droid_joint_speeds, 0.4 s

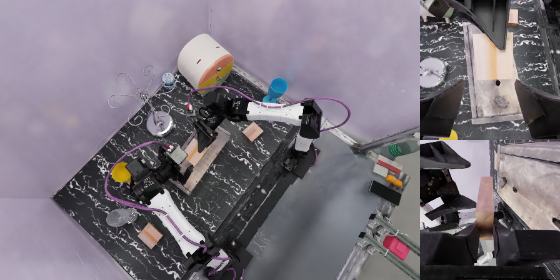R joints 24 106 86 -18 -53 58, 355 19 241, 12 92 -38, -3 -38 -92, 21. L joints -11 115 119 -79 61 74, 376 96 255, -5 -89 -46, -100 7 -1, 90. Camera 207 161 1056, 16 -23 -96, -79 -62 1

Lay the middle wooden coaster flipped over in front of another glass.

[0.00, 0.00, 0.01, -0.01, 0.00, 0.00, 1.00, 0.00, 0.00, -0.01, 0.00, 0.00, 0.00, 0.00]
